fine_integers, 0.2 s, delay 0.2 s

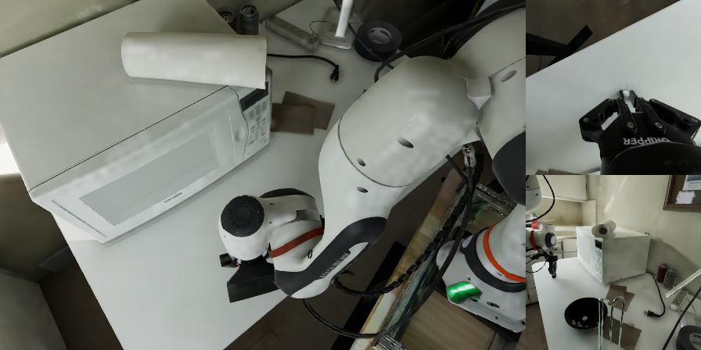R 418 296 15, 1 -1 -100, 61 79 0, 21. Camera 277 420 864, 28 -35 -89, -79 -61 0
41799,29583,1528,10082,29678,-46,2117

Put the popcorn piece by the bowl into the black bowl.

41689,29519,3300,10070,29698,-72,1630
